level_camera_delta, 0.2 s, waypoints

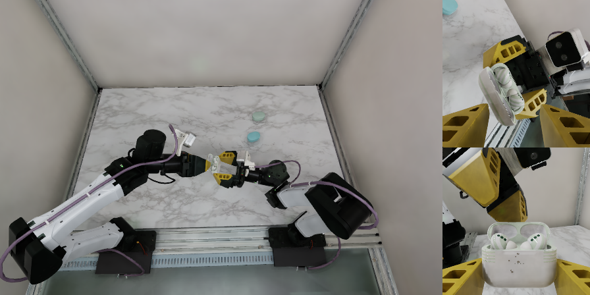R -5 724 341, -98 -13 16, 16 2 99, 58. L -43 684 332, 88 42 21, 46 -72 -51, 43. Camera 938, 1 87 50, 100 -1 0

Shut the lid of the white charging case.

R499500499500499500459 L509498505498497501501
